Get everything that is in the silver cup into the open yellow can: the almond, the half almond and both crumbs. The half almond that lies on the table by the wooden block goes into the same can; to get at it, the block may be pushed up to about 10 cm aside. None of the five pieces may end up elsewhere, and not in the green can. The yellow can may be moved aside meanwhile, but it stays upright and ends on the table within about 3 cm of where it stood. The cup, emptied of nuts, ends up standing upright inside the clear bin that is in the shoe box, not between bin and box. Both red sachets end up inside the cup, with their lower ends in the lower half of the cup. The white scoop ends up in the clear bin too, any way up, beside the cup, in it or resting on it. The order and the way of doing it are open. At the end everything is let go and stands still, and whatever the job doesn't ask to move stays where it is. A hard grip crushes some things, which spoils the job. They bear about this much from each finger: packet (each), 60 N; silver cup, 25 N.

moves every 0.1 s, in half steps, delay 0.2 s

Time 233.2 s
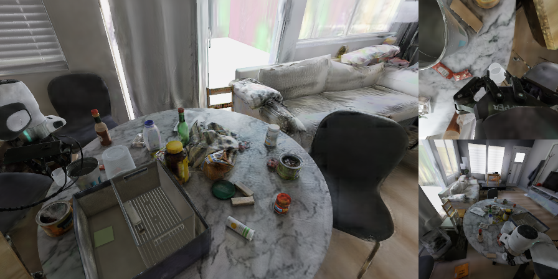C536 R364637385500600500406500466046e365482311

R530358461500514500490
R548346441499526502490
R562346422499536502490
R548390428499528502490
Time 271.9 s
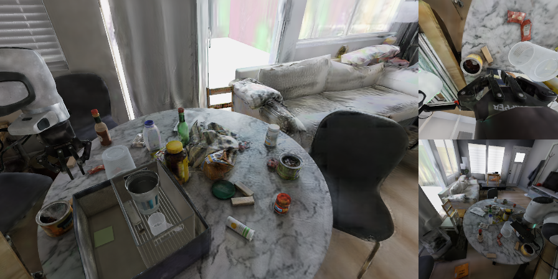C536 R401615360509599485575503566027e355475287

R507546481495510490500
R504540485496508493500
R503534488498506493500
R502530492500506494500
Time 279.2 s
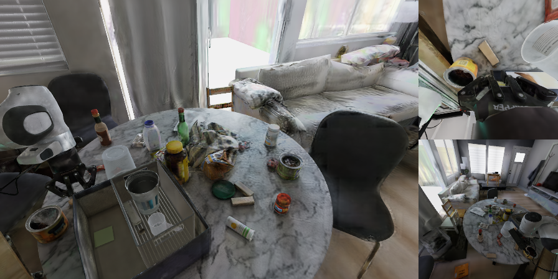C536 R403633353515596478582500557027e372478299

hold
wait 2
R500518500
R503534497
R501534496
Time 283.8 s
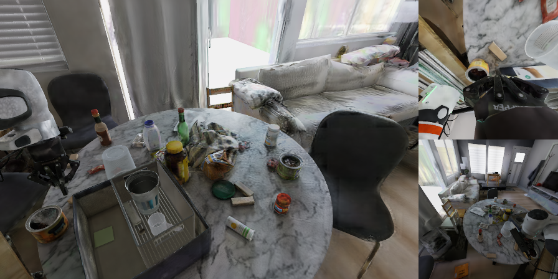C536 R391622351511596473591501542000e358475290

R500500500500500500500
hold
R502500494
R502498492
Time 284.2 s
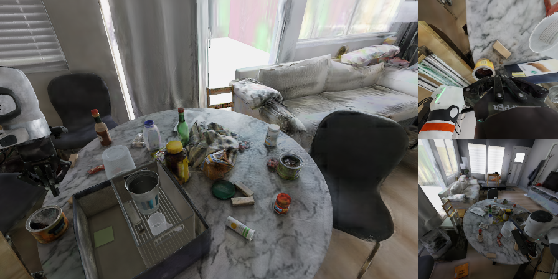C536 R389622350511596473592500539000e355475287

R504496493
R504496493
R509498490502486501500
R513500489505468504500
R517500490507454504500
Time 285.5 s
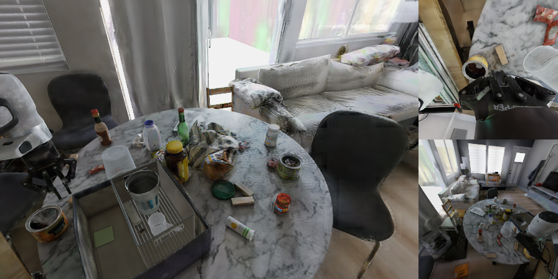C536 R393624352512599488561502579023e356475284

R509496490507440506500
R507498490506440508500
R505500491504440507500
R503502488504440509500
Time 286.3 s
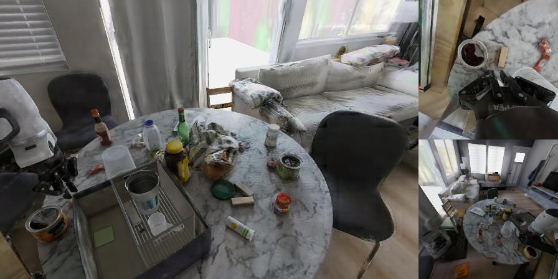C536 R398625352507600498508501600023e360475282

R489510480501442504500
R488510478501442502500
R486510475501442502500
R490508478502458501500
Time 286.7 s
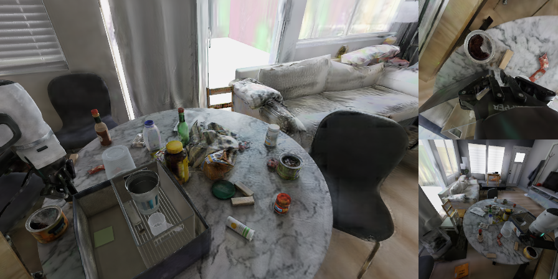C536 R398626350505600500480501598023e362475281

R490504485502474501500
R491502489502484501500
R490500491500490500500
R492500491500492500500
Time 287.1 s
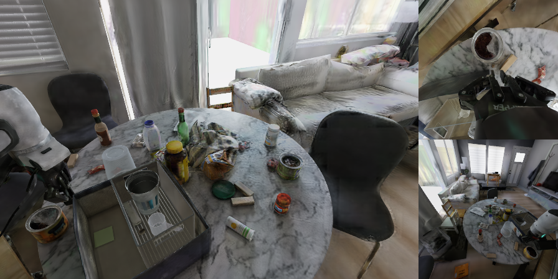C536 R398627349504600500465501594023e363475280

R493500490500494500500
R492498491
R496498493
R497496495
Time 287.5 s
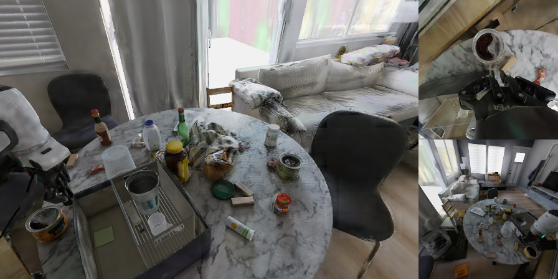C536 R397627348504600500463501593023e363475280

R501494498
R500494500
R500496500
hold
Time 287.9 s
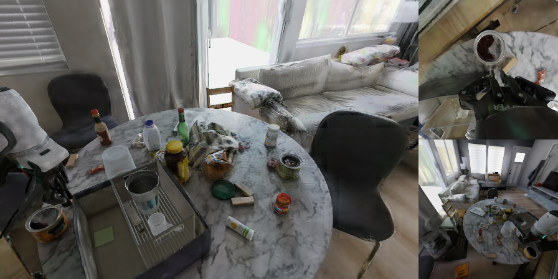C536 R397627348504600501462501593023e363475279

hold
hold
hold
hold
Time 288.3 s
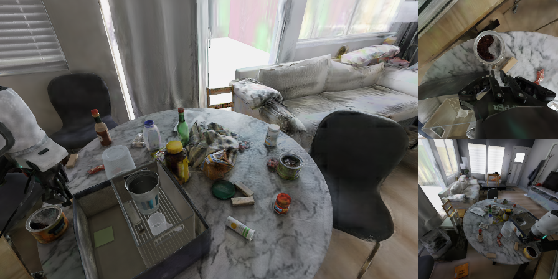C536 R397627348504600501462501593023e362474279

R502510501501500496500
R504518501502498494500
R506528502505498491500
R508538500505500491500
R508546500505502491500
R508550502505502491500
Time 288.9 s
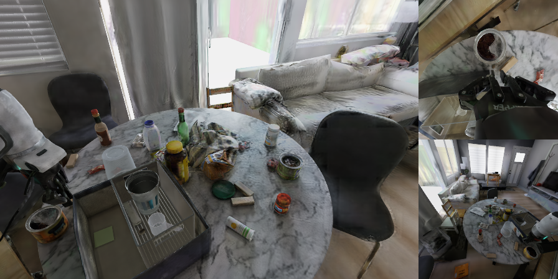C536 R397628348508600504459500591023e363475281

R505550504504502493500
R502548507504502495500
R501544513
R502540523505506504500
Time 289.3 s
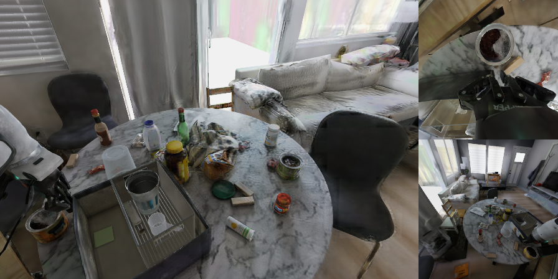C536 R399634345516599505457503590023e366475289

R499538531504506507500
R499538533504506509500
R497536532504506507500
R498536529502504507500
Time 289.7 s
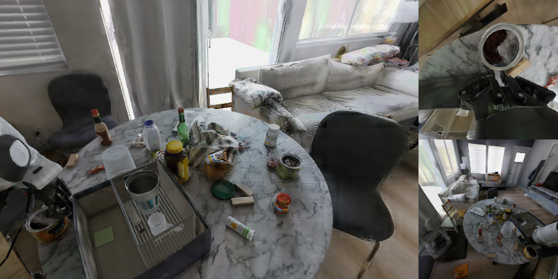C536 R399638345517598506457502590023e373477294

R502534523503504505500
R504532522501506504500
R507530519501506504500
R505528518501506504500
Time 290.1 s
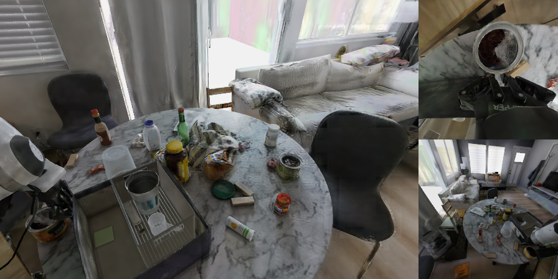C536 R399641346516598506457501590023e380479297

R505526518501504504500
R503526518501504504500
R503520518501504502500
R503516518501506502500
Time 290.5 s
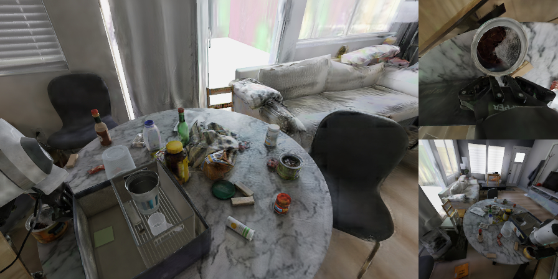C536 R399643346516599506457501590023e384481299

R502514515501506502500
R502514513
R502512513
R501512513
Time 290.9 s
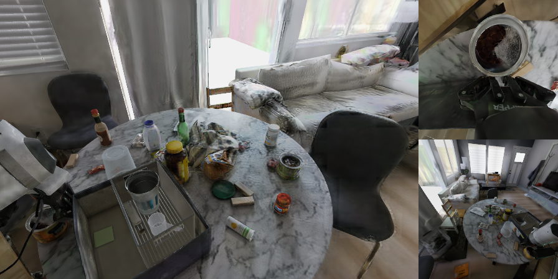C536 R399644347516599506458501591023e386481300

R500510508
R496506507
R496502505
R500500500
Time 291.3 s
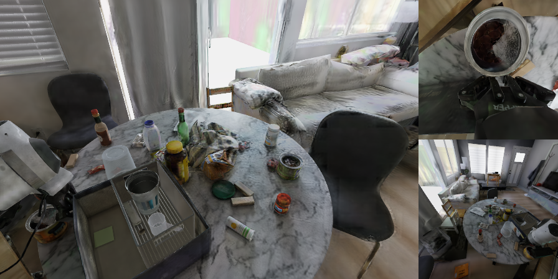C536 R400645348515599506460501591023e388482301

hold
hold
hold
R500500500500500500477
R500500500500500500477
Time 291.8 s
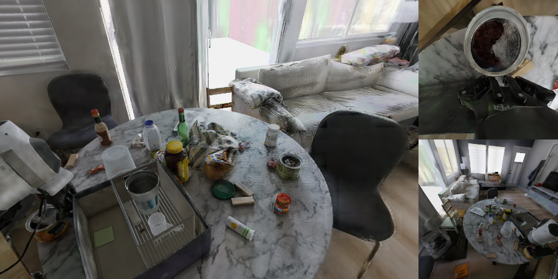C536 R400645348515599506460501591023e388482301

R500500500500500500479
R499500498500500500488
R499500498500500500488
R499500498500500500488
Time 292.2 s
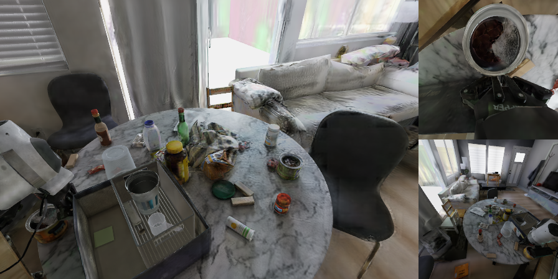C536 R400645348515599506460500592012e388482301

hold
hold
hold
hold
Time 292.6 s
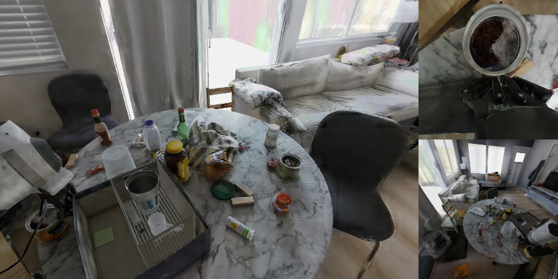C536 R400645348515599506460500592012e388482301

R497494497
R497490497
R495482496
R493474496
R491466495
R491458495
R490450497
R493446496
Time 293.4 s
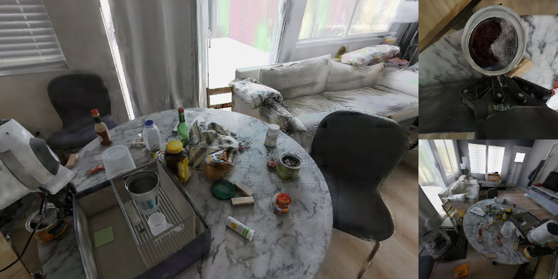C536 R399645348514599505461501592012e386482300

R494448498504496495490
R493452502504496495490
R493452509504496495490
R492454514504496493490
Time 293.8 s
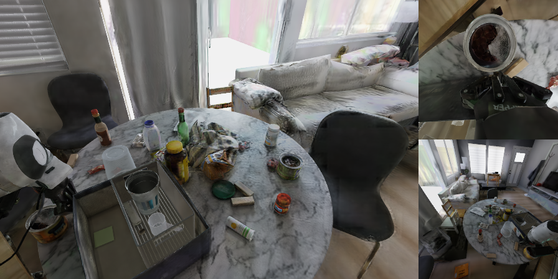C536 R398641349513599504461501592012e379479298

R491452516506496493490
R494452515504496493490
R497452512504496495490
R498452508504496495490
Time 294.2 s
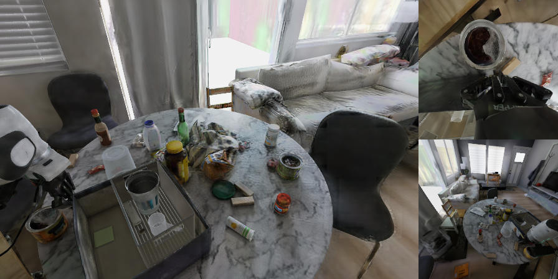C536 R396637353512599504461501592012e372477296

R498452506501496498490
R497452503499496502490
R493450502498496506490
R491450504497496510490
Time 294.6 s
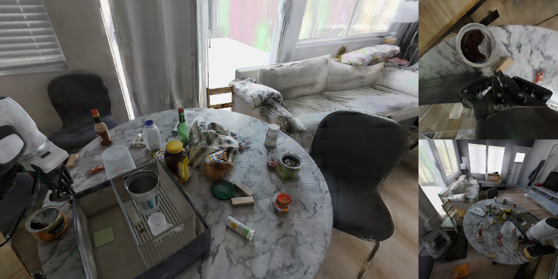C536 R395633355511599503461501592012e366476292

R483444501496496515490
R479438500496496522490
R468436482493496531490
R461436464491496539490
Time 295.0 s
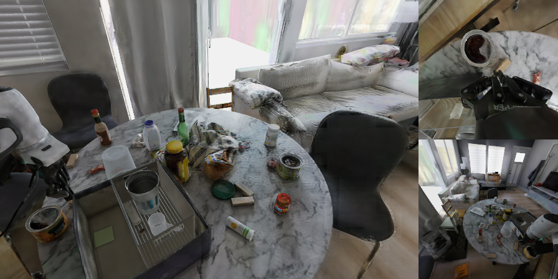C536 R393629354504600498461503592012e363475286

R461452449490498543490
R465466448493498540490
R470478454496498536490
R476484474501498525490
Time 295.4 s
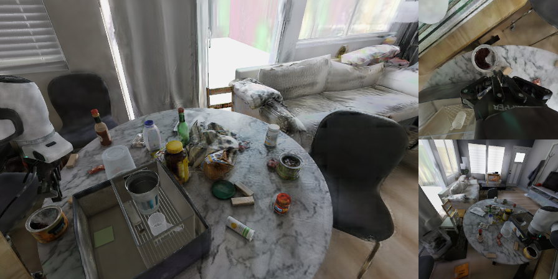C536 R388624346485598488461505592012e363475280

R482490484503498520490
R482492489504498514490
R484496489505498512490
R486498490505498512490
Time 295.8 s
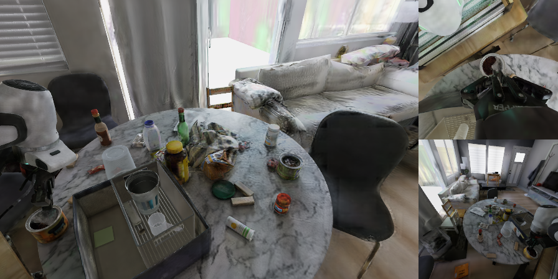C536 R387624340476596485460505592012e364475278

R486500490505498510490
R487502488505500510490
R487502488505500510490
R486502490507500510490
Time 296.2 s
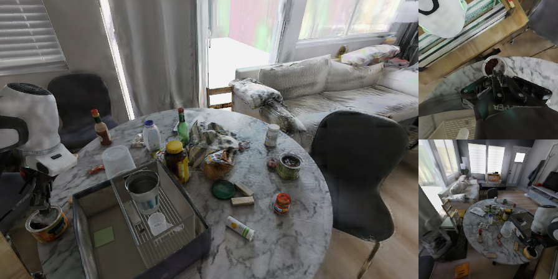C536 R386625338473595483459505591012e364475278

R487500494508500509490
R490496499509500507490
R491494504507500506490
R490494505507500504490
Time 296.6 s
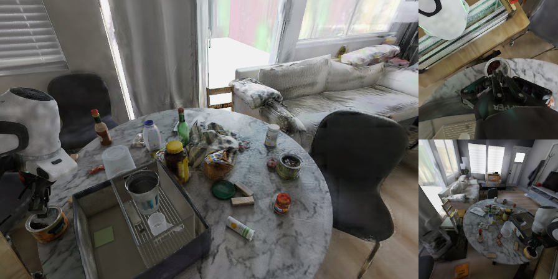C536 R386626336471594483459504591012e365475279

R490494505507500504490
R492494506507500504490
R493494504507500504490
R495494503506500502490
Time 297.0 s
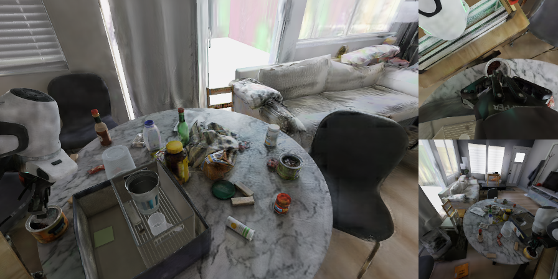C536 R385626336470594484459503591012e365475279

R495494503
R498494501
R498494501
hold
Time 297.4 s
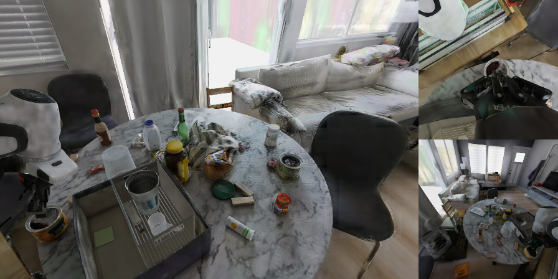C536 R385626336469594485459501591012e365475278

hold
hold
hold
hold
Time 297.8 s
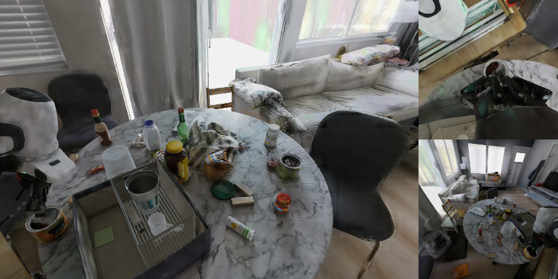C536 R384625336469594486459500591012e364475276

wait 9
R498526501
R495548503
R490564499
R489572495
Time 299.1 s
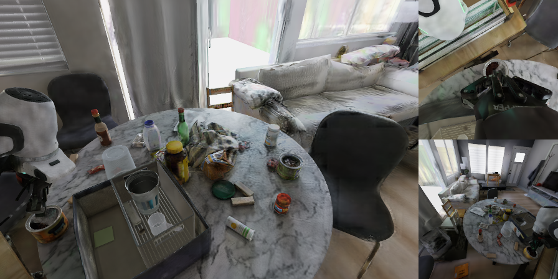C536 R384626337470594487460500592012e365475279

R493556494
R499536496
R502518499499496504514
R503506505501496502509
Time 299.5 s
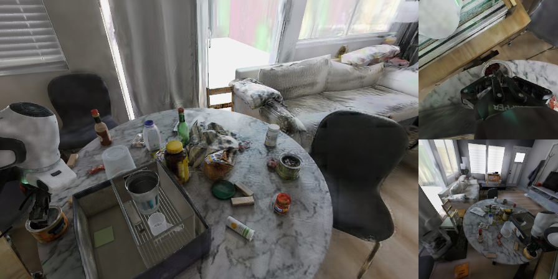C536 R382635335470594486461501592012e368475287

R509476511501498502509
R515448513
R507428540501496502500
R501412563499494502500
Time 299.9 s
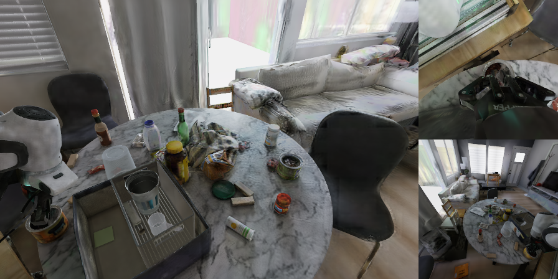C536 R383634337469594486460501592021e368475288

R492418579500488500500
R483430582496482499500
R477446581494478498500
R483466553492484498500
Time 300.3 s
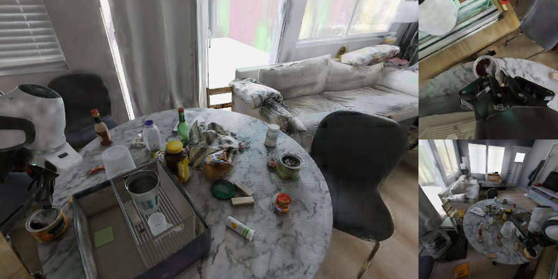C536 R383624348468594487455497589021e367475284

R486474554492482498500
R489476559490480497500
R489474574490476497500
R492480556490480497500
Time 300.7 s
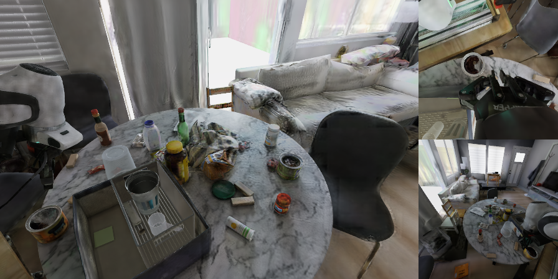C536 R379618358470594485447497585021e366475286

R495482561490482497524
R496482565490482497524
R494478577492480498521
R497484560492484498512
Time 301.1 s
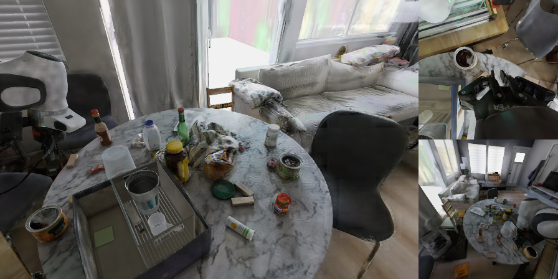C536 R377615369472594482439497579032e367476292

R500488565492488500500
R505490570490492499500
R507488583490496499500
R507492562490496499500
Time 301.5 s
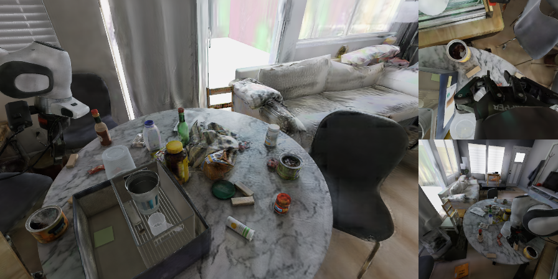C536 R376612380473594481435497576044e368478299

R512500566481498507500
R517506570474498518500
R519508570472500519500
R534522576469500527500
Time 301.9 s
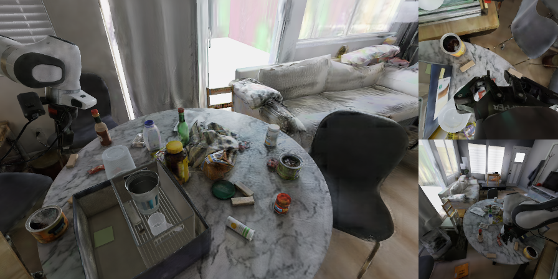C536 R376610389471593476433498574044e370482310

R544534577466500532500
R540532564473500528500
R550544558477500522500
R554548551482498520500
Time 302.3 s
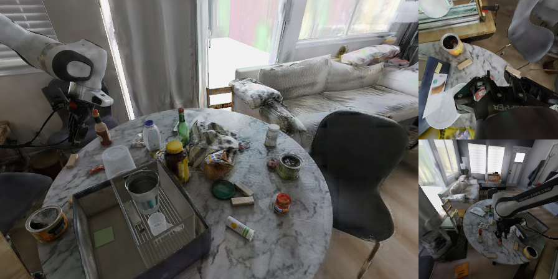C536 R381613399460585465434500575044e376491324

R555546547484498518500
R543532537487500515500
R540530528491500510500
R536526521493500509500
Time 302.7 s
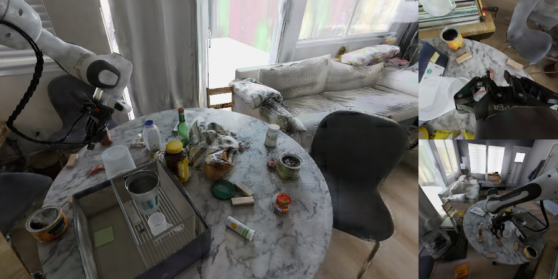C536 R388621405454579459434500575044e383503336

R533522514496498505500
R531518509496498505500
R528514504494498505500
R527510501495498503500
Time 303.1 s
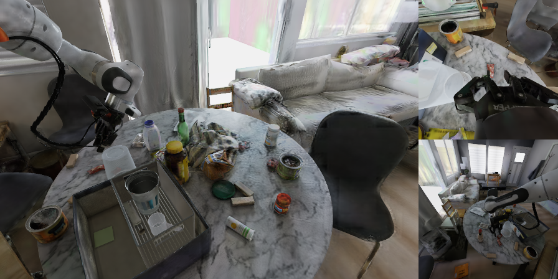C536 R393626408453578459434500575044e386510341

R525508501
R523506498
R524506496
R526506495
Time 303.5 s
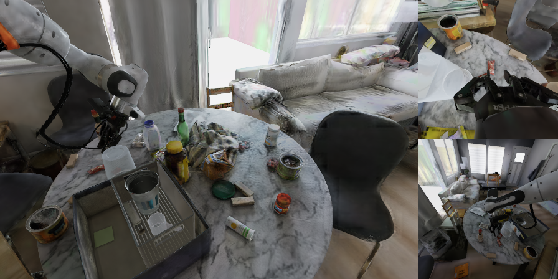C536 R395629409452578459434499575044e388513342

R523502494
R519500491
R515496490
R513494489
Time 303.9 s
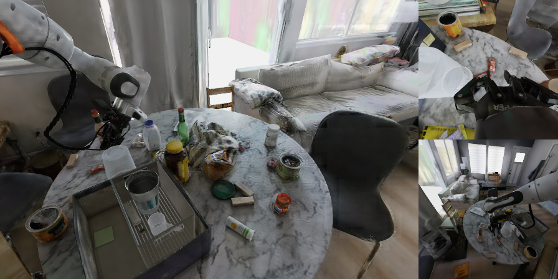C536 R396630410452577459434499575044e389515343

R513492491
R513492489
R510496493
R507498496
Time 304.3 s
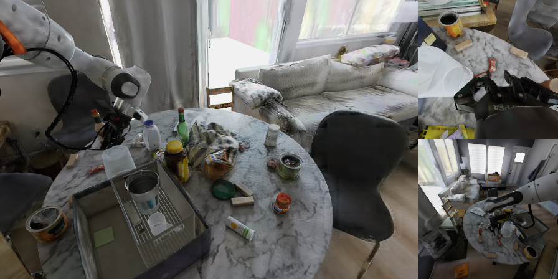C536 R397630409452577458434500575044e389515343

hold
hold
hold
hold
